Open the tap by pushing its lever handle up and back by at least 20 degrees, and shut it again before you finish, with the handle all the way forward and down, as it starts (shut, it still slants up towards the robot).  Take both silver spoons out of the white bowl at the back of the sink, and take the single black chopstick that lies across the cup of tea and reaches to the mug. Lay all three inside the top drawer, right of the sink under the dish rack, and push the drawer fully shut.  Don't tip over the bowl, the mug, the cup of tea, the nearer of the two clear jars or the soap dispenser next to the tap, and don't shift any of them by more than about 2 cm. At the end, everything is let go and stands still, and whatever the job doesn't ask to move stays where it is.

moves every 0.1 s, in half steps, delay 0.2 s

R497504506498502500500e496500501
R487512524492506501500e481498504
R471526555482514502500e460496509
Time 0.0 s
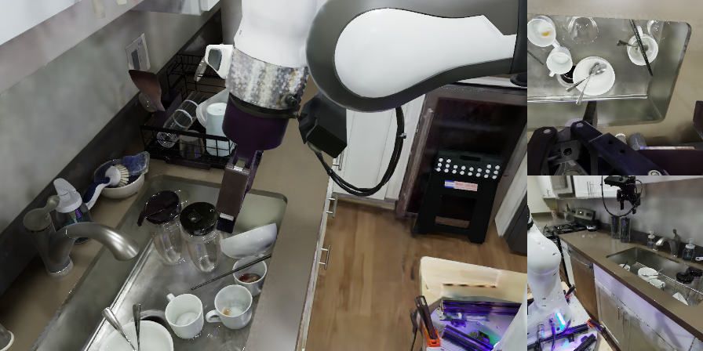C540 R489600351476596488484484403088e622537337

R453544595471526502500e435494518
R439562641463536505500e408496528
R430578691459544509500e385500543
R432592739458554513500e369508561
R447568685470540510500e396508551
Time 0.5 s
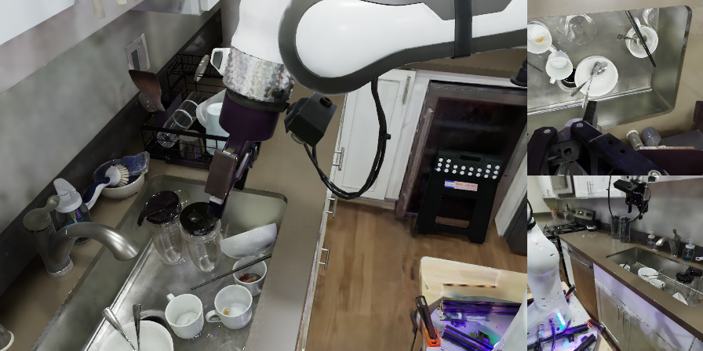C540 R484609367471593477467467411088e614537340

R461580717472548512500e393518564
R480592756474560517500e391528578
R487568706482548516500e417524564
R526596762484558516500e410538583
R565616803488570517500e412550601
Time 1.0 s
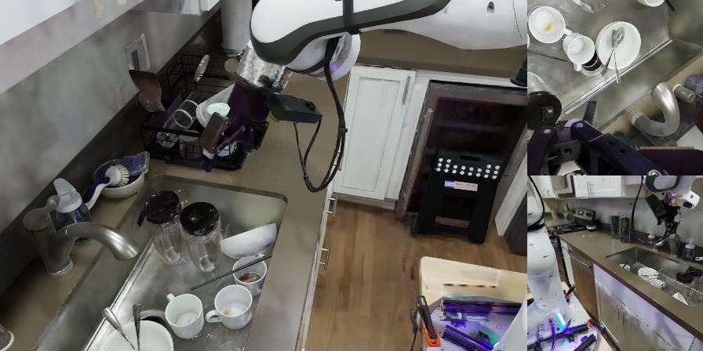C540 R480626409454584472443448436088e597540350

R555590741492556513500e430544584
R606616778496564512500e432558602
R568576689499542508500e452544572
R621598732503556508500e454558591
R685620766507568507500e460574608
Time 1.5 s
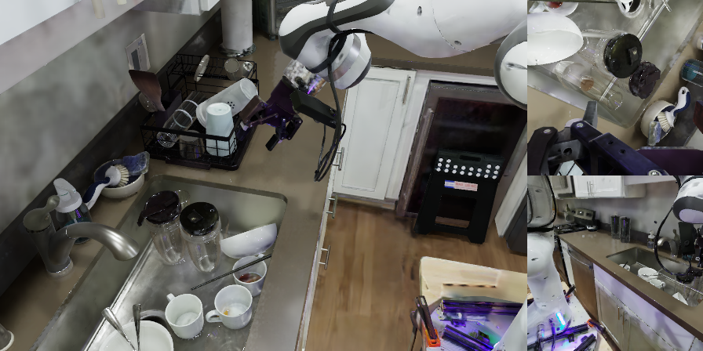C540 R497645455440579488428440466088e586547365

R655596714507554505500e470562589
R707614721510558499500e476574602
R632572647508538499500e483554568
R677582660513548496500e488564577
R718590664515554494500e497572584
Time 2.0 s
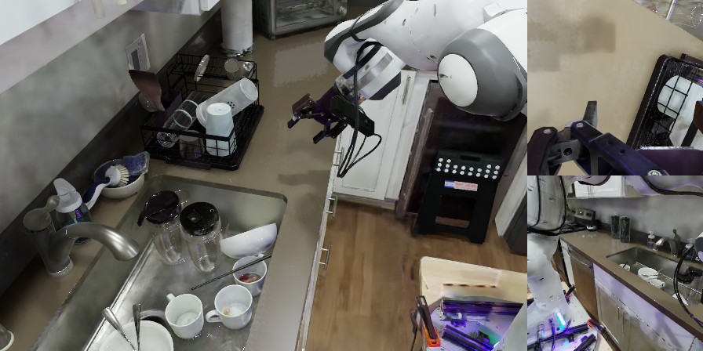C540 R530664492438578512421439493088e582556380

R677570628513542494500e499560566
R698576619511540491500e505566571
R688566604513538490500e508564564
R675558592513536490500e509560558
R632544568511526491500e508548545
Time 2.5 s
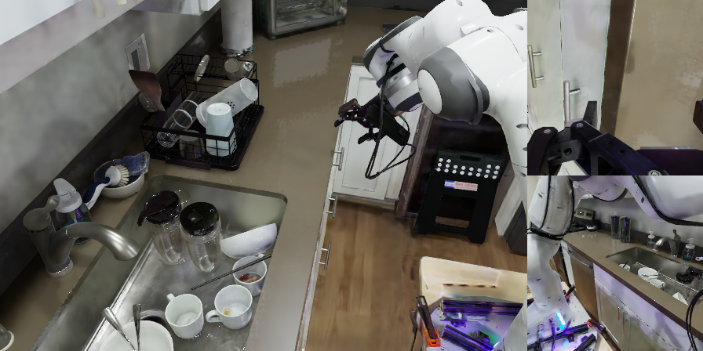C540 R567678513448579534420442513088e583565392

R577524546507514495500e504534529
R530508532506506497500
R507498525506502497500
R499494520506500499500
R502496516
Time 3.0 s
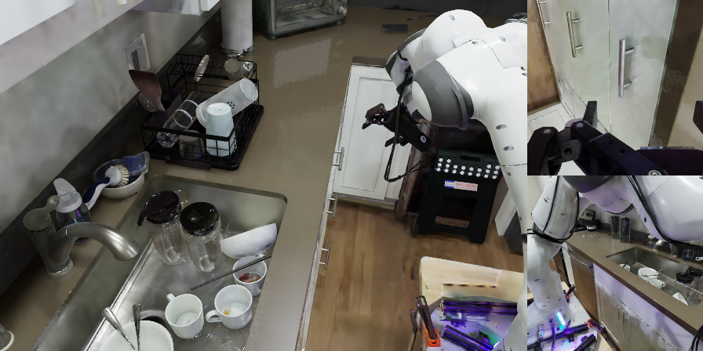C540 R583685520455579541420444521088e584571397

R504496517
R504498513
R505500509
R503500504
R504500503
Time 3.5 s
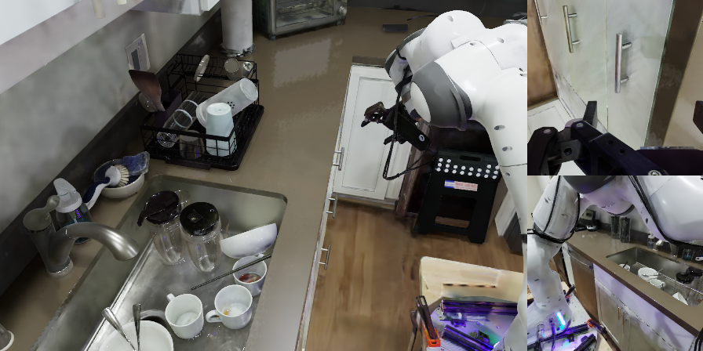C540 R583684521455579542420444519088e583572398

hold
hold
hold
hold
R495526507503502508486
R492552515504502515486
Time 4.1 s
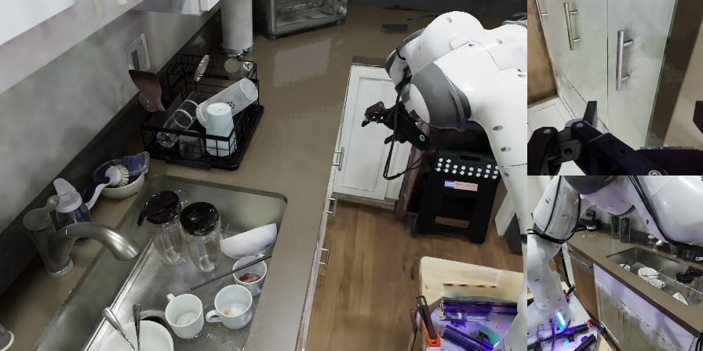C540 R583684522456579543419444519088e584573399

R486592526508502527468
R483622536510502534478
R476636547509500538462
R468638556509500536472
R446622570508498527480
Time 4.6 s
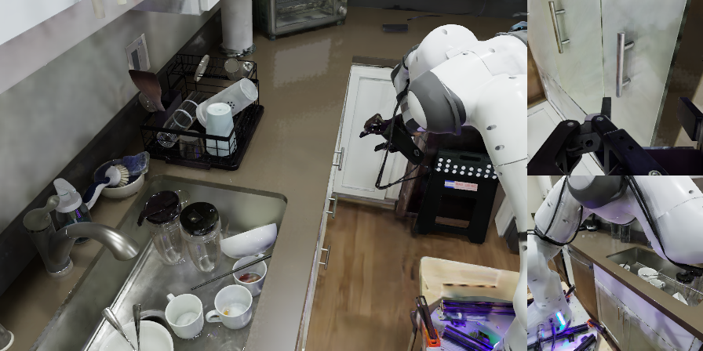C540 R581698525446569548429432518054e586582405

R427606577506498517490
R422580574505496511500
R423562566503498506500
R440546557
R455536551
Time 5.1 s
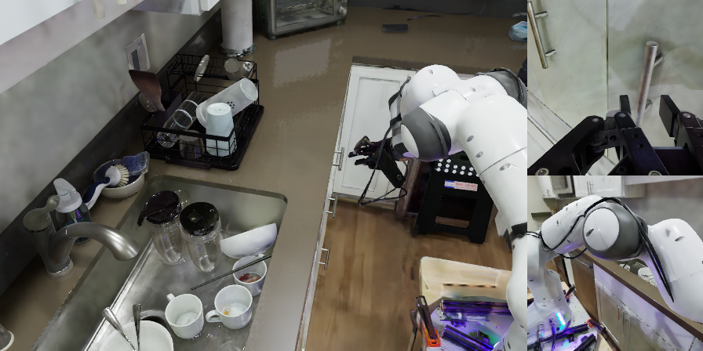C540 R572718534438561550436424514033e589603414

R470524540
R480516532
R489510523
R494504515
R496500512496504503467
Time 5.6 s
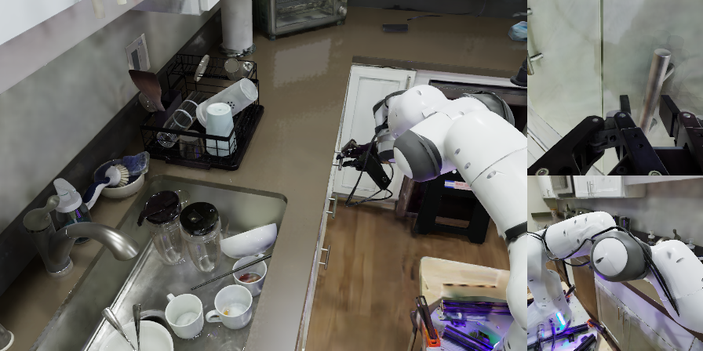C540 R566723540438560550436424513033e588613415

R499498510496504503467
R497498508496504501471
R499500506496502501481
R504504503496502499488
R504504503496502499488
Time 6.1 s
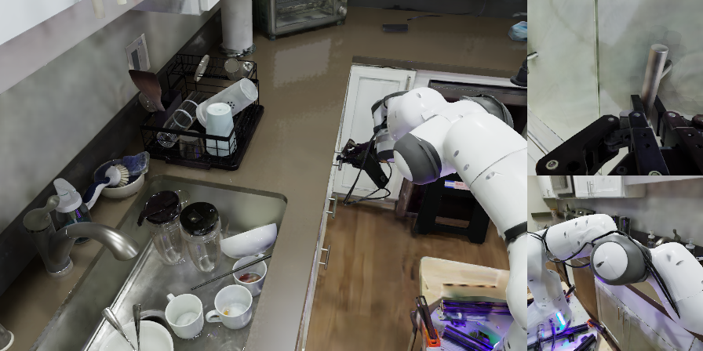C540 R565723541438560551437423514013e589614415

R502504502496502499488
R504504503
R502504502
R504504503
R504504503
R529504496
R556504489
R585504481
R614504475496502497490
R646504467496502487490
R666504461495504479490
R679506459492504469490
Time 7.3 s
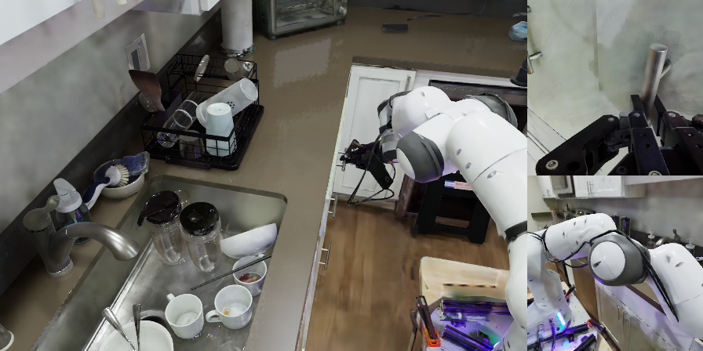C540 R571723539436559550439422514013e591613416

R683506458491504460490
R679506459491504459490
R673506460491504459490
R650506465495504465490
R629504471496504469490
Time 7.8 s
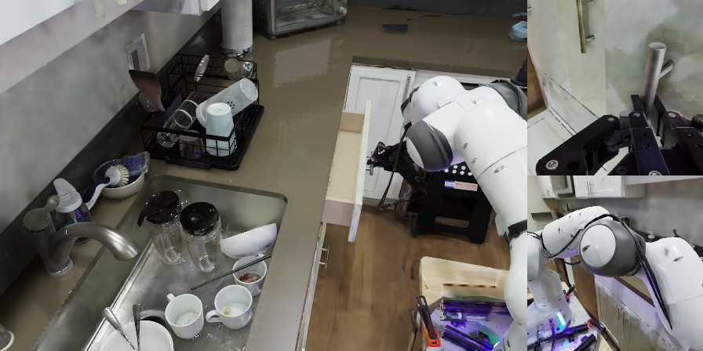C540 R595723534445570547428432517013e594607416

R612504474497502475490
R602504477499502480490
R579504482498502484490
R562504486500502486490
R554504489500502486490
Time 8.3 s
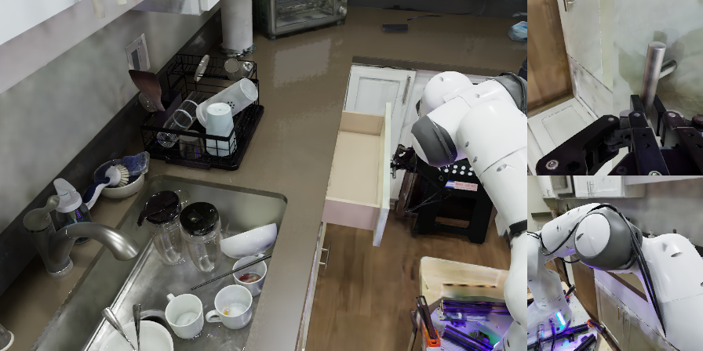C540 R610723530452575546423439519013e596605416

R554504489500502486490
R554504489500502486490
R554504489500502486490
R554504489500502486490
R554504489500502486490
R535500493500502486521
R515494496500502486521
R522474485498502486520
R516450468497498492511
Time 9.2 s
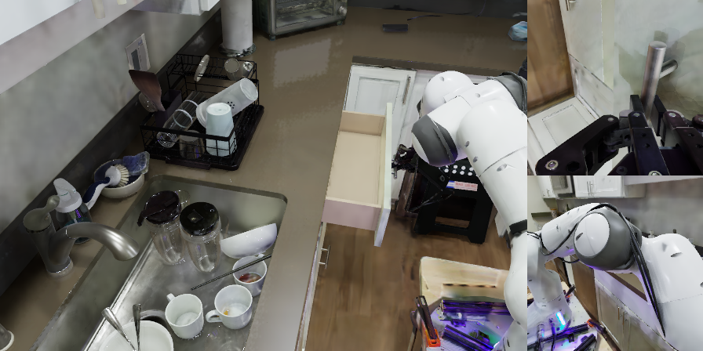C540 R611723531455576547422441519023e595604416

R511418451492496487500
R508390439486496480500
R492360424478494469500
R475342414471496460500
R448340404469498462500
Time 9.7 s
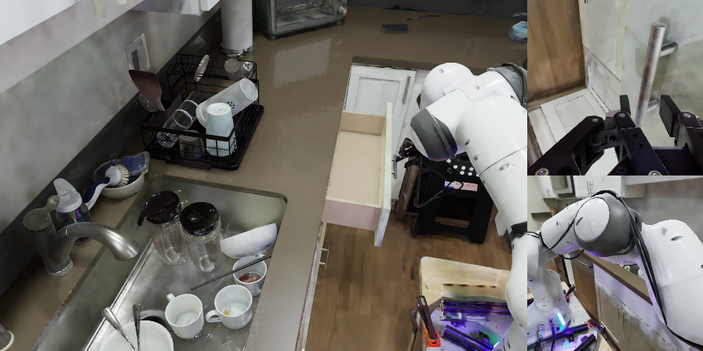C540 R616713528463582543415451519034e591596412

R429346398470500466500
R416364390473502474507
R412378388475502478507
R410388387476502483509
R410390387474502486500
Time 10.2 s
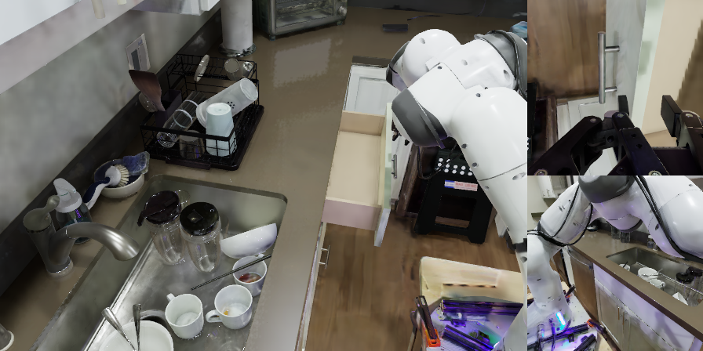C540 R603685519483594530405476521041e576578397

R408390387473504488508
R408390387473504488500
R410390387473504488507
R410392389471504488500
R423406397473504490505
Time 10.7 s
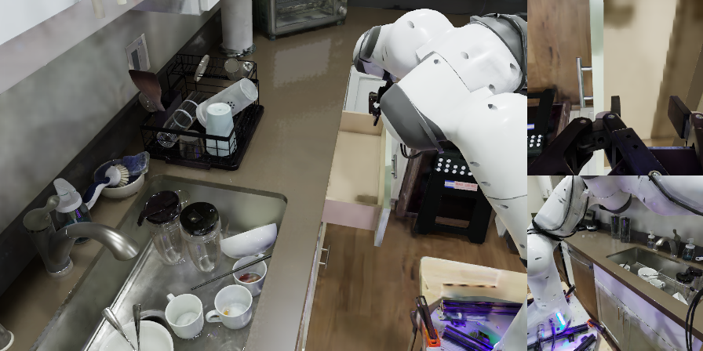C540 R583663506496598520403491521050e566567381

R435416409475504491500
R467444431480504495500
R492470451484506498500
R509488463488506500500
R516498468488506500500
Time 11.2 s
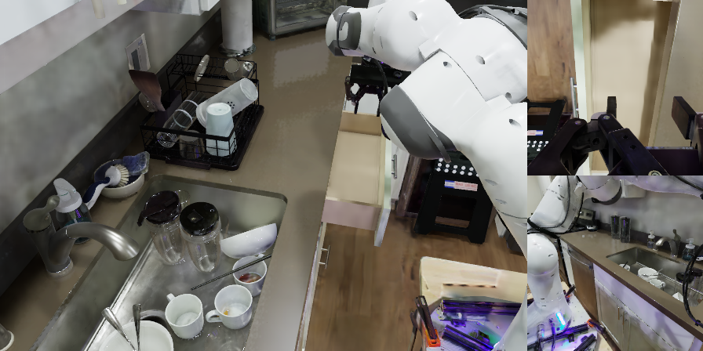C540 R569649496502599512402500521055e563562370

R516498468490504503500
R514498468490504503500
R510498473492504503500
R505498478494502503500
R500498486
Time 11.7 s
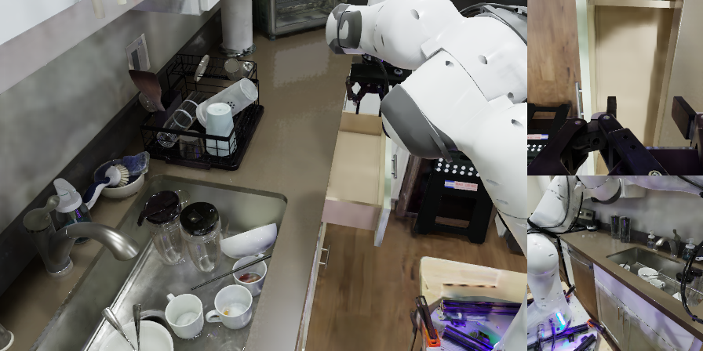C540 R571649494503600508403501523055e564561370

R497500494
R496502497
R494504499
R496506501
R497504504
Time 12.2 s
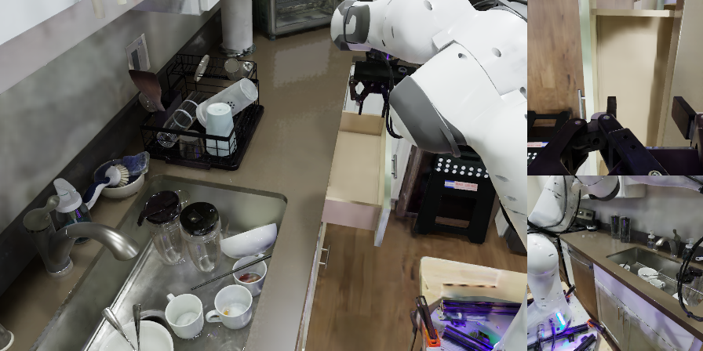C540 R571648492501600506403500523055e566560369

R499502504
R503500504
R503500504
R503500506
R503500506
R503500506
R503500506
R503500504
R503500504
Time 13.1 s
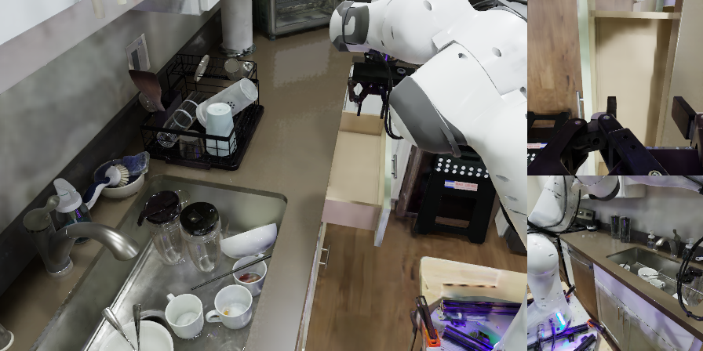C540 R571648492501600506403500523055e566560369

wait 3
R494504501e498502500
R470514500502490498500e496502499
R430528499504478499500e495502495
R378542492506464497500e495500491
R325550479508448499500e496496487
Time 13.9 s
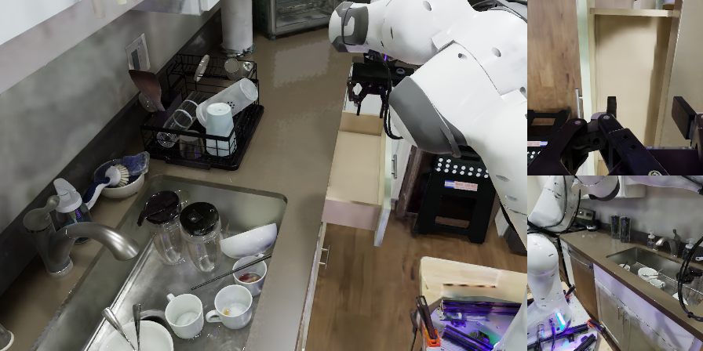C540 R569650492502600508402500521055e565560369

R275546462512434502500e499490480
R232532440515422506500e503484474
R299512447511440508500e511480479
R280496425515434512500e513476476
R251478399518424516500e518472472
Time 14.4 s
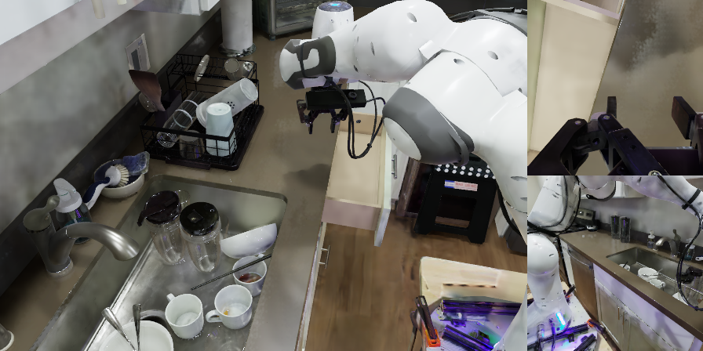C540 R529661487500599517401502486055e562561366

R306476414514438514500e521474479
R266462374516430518500e518472472
R243442339521422523500e519472466
R301448369518438518500e518476474
R281428328521432523500e518474468
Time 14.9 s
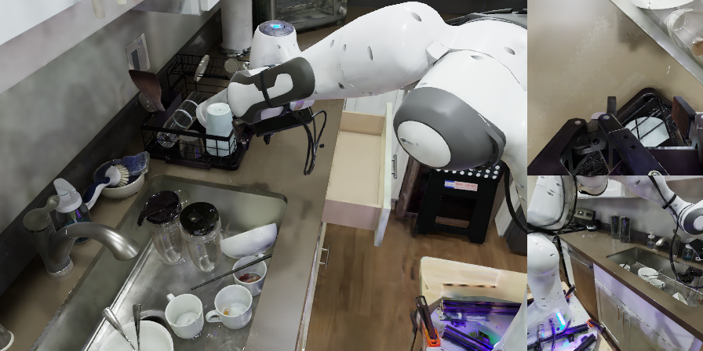C540 R485658469482595526415498448055e562558361

R277406297525428525500e519474464
R336422339519442521500e518478474
R332406306521440525500e518476468
R342392293523438527500e520476468
R390418342517452520500e517482478
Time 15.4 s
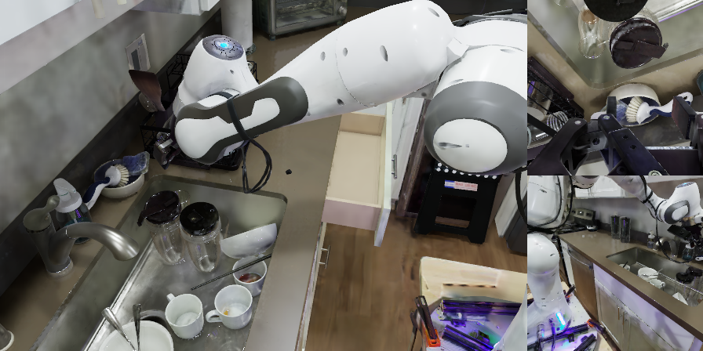C540 R443643435456586527441495419055e564555355

R396410325517452520500e517482476
R415412335517456520500e517482476
R424414341517458520500e517484478
R450436374514468514500e514486484
R479466431509480505500e511490491
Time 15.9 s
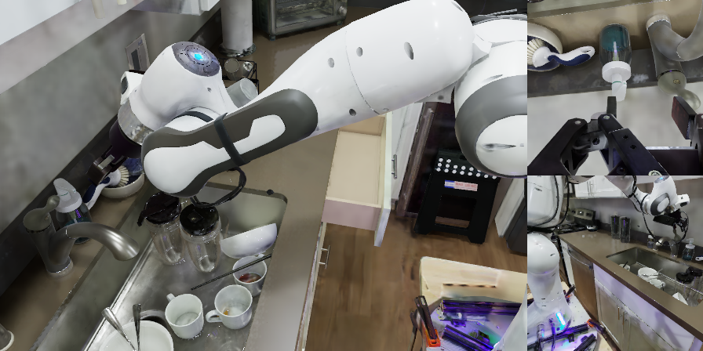C540 R419624401435573519468497405055e566553350

R499490476508490501500
R508504499504494499500
R510508503504496497500
R510510501503496496500
R510510497503496496500
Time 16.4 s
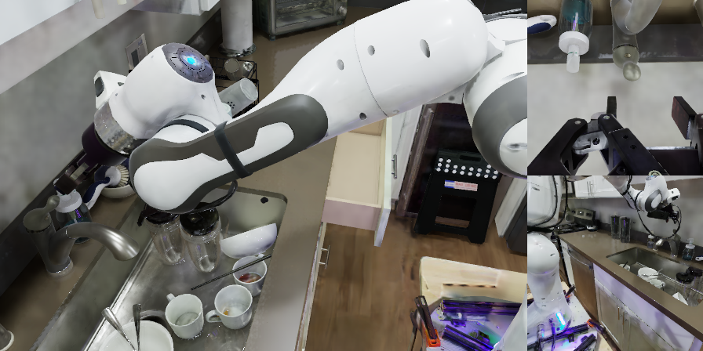C540 R415618392431570517474498403055e567552348

R508510497
R508510497
R506504497
R504502497
R504498499
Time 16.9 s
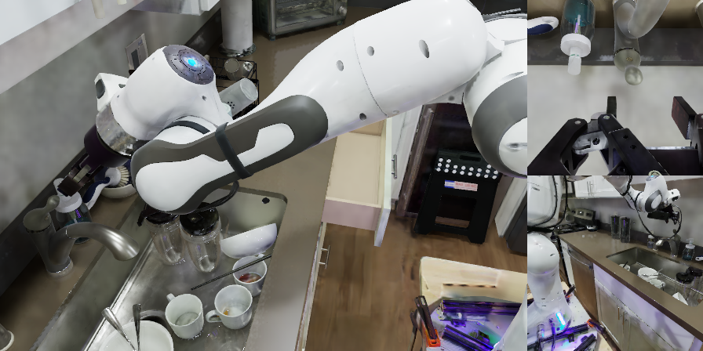C540 R416620392431571517476500403055e567552349

R502498498
hold
hold
hold
hold
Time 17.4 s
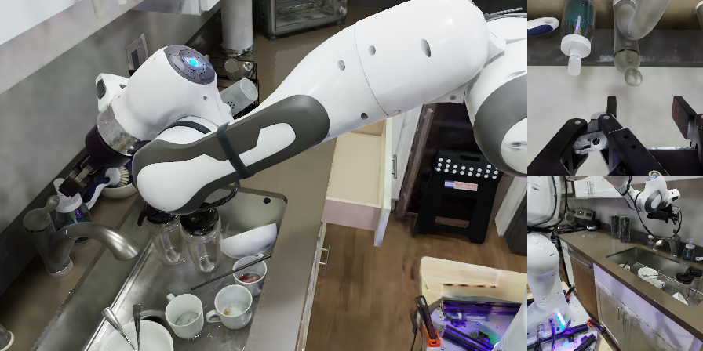C540 R416620392431571517476500403055e566552349

hold
R483520504
R466540510
R443566517500500500492
R420584522500500500492
R412580525502500502494
R410570524
R416552523501500506500
R423540520501500508500
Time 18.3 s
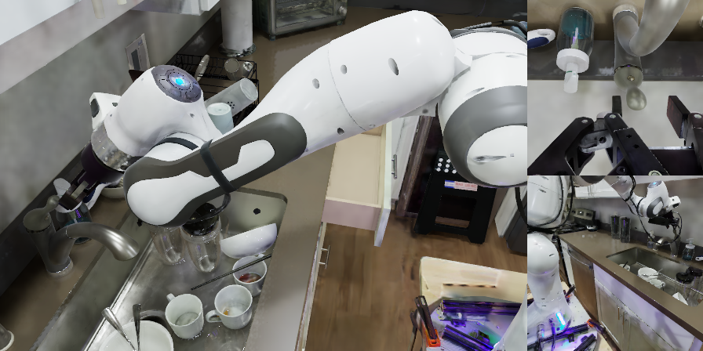C540 R410632394434573516476500403047e560557351

R435526518501500508500
R446518513501500508500
R456510510501500506500
R465506507501500506500
R469504506501500506500
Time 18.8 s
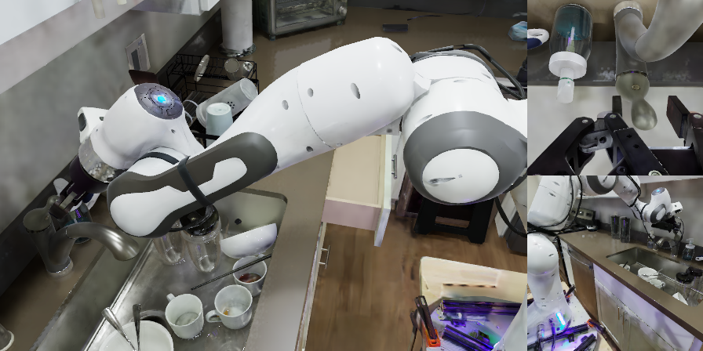C540 R404637396433573516476500403047e553564353

R473504505
R475504505501500504460
R475504505501500504460
R477506503501500504460
R481506504501500504468
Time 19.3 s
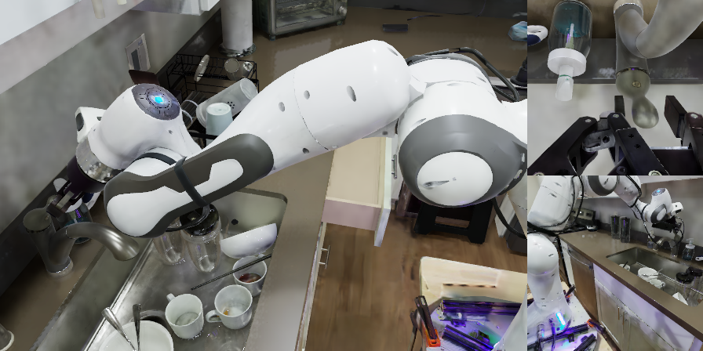C540 R402637396433572516476500403032e552565353

R487504504502500502476
R487504504502500502476
R487504504502500502476
R487504504
R487504504
R487504504
R487504504
R477496507
R466488510
R454482512
R446478513
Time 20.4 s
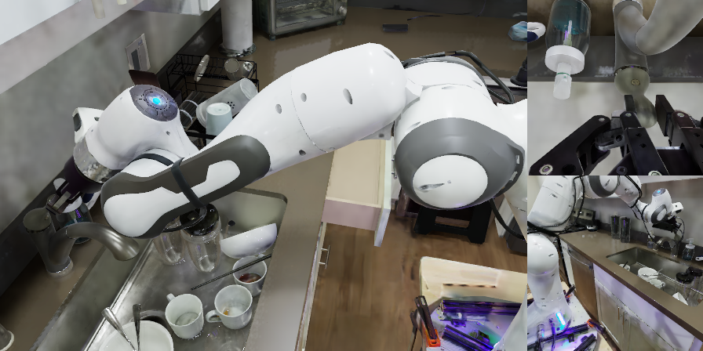C540 R401637396432572516477500403025e551567353

R444480513
R442482512
R446486509
R451490508
R455492506
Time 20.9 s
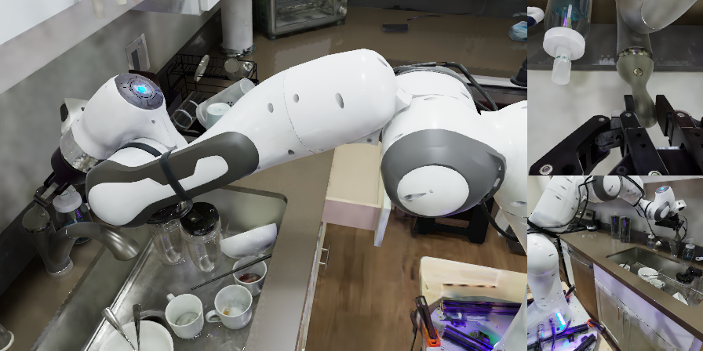C540 R395633398432572516477500403025e548571354

R457494504
R459496505
R459496505
R466498501
R474500501
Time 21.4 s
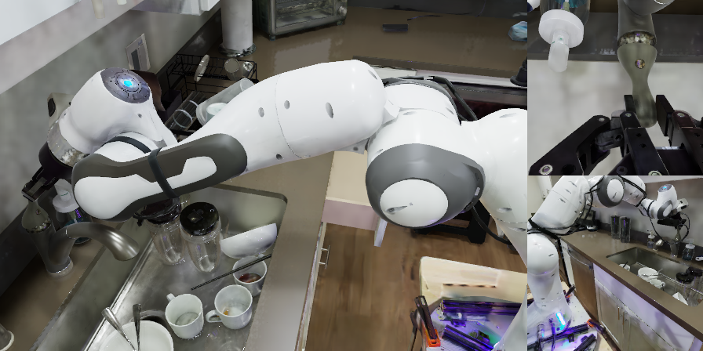C540 R390632400432571516478500402025e545575355

R478500501
R478500501
R478500501
R478500501501504504490
R478500501501504504490
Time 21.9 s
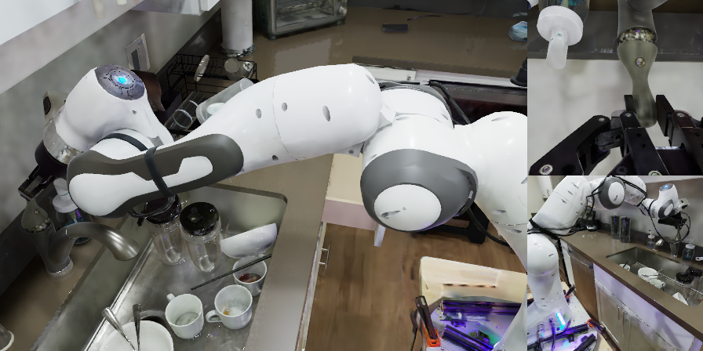C540 R390632400433572515478500402025e545576355

R478500501501504504490
R501506494501504504490
R524512489501504504490
R540522485501504504490
R557530481
R567538479
R576544476497502494490
R578550476495502489490
R578554478496500487490
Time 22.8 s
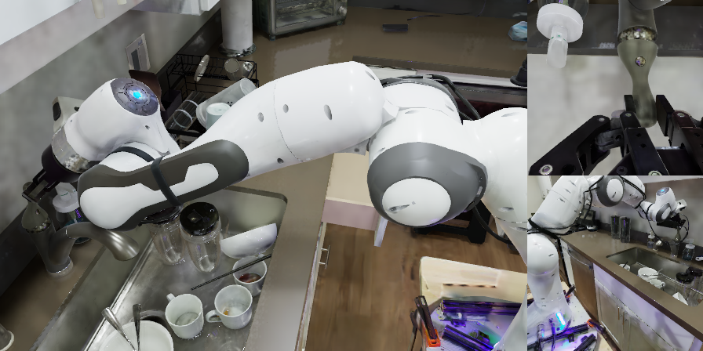C540 R392632399427566518477500403025e546573354

R573556479496500485490
R569556481496500485490
R567556483496500485490
R565558484496500485490
R562560486498500486490
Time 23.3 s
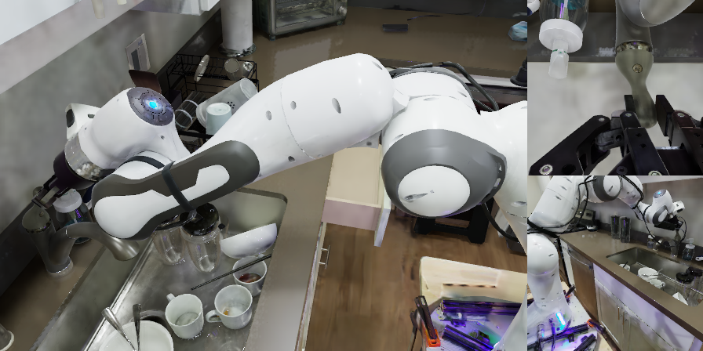C540 R396634397427566518476500403025e549569354

R562560486498500486490
R562562488496500485490
R562562488496500485490
R562564488496500485490
R562564490496500485490
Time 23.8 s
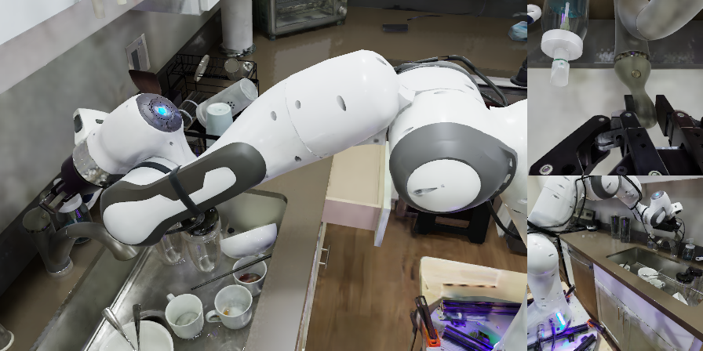C540 R399636396427566518476500403025e551567353

R560564490496500485490
R560566490496500485490
R556562491496500485490
R551558493496500485490
R549556494496500485490
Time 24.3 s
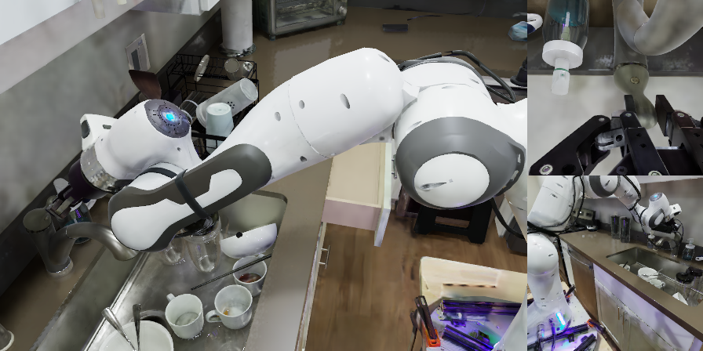C540 R402638395427566518477500403025e552566353

R549556494496500485490
R549556494496500485490
R549556492496500485490
R549556492496500485490
R549556492496500485490
R529536498496500485490
R508518503496500485490
R508518503496500485526
R508518503496502487526
R508518503497502490525
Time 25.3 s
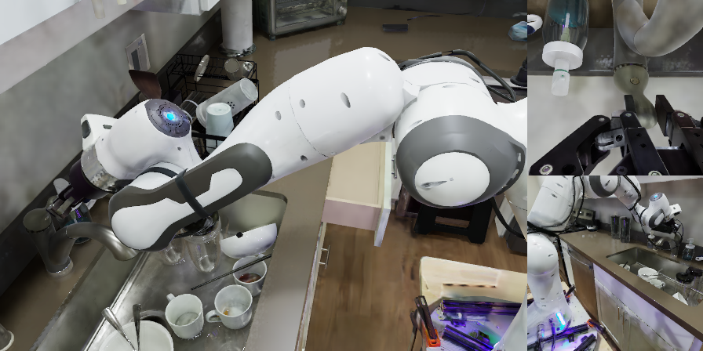C540 R402638395428567517477500403025e552566353

R506514503499502494516
R504508503499502494507
R504504501
hold
hold
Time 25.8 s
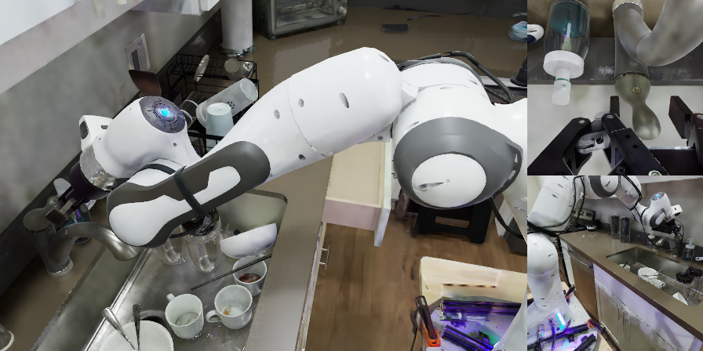C540 R402640396431570516477500403051e551566353

hold
hold
hold
hold
R516472498
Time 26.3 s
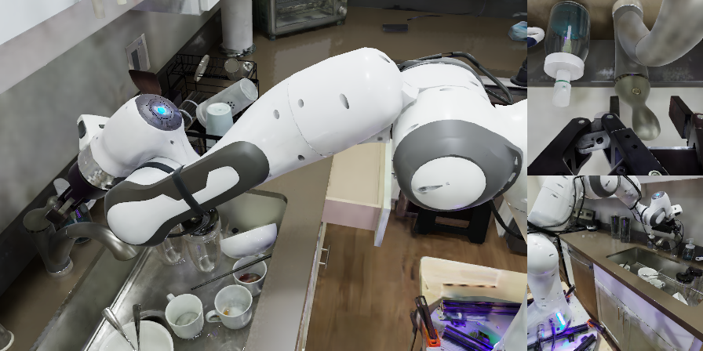C540 R402640396431571516476500403051e551566353

R529446496
R555426479500506500500
R582418462498512500500
R616446431496526501495
R637476409492534501495
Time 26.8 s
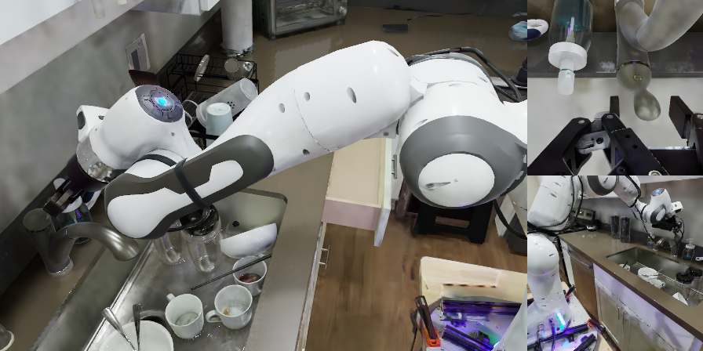C540 R404632396431570519474500404051e555562349

R622498419492528501500
R618512419489528505500
R598514442489522505500
R598516442491526505500
R588514445491522505500
